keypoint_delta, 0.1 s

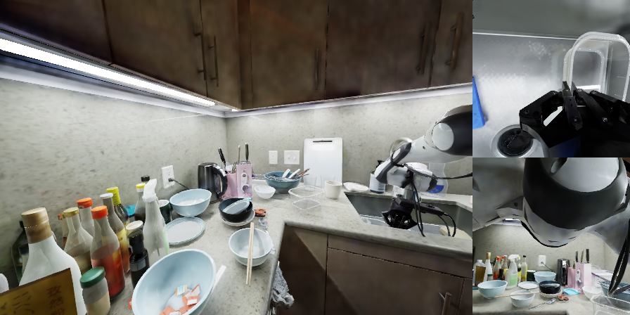R 740 504 658, -28 96 -10, -89 -21 41, 8. Camera 572, -1 15 99, 100 5 0

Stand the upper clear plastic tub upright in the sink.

R507515508497499508509502502
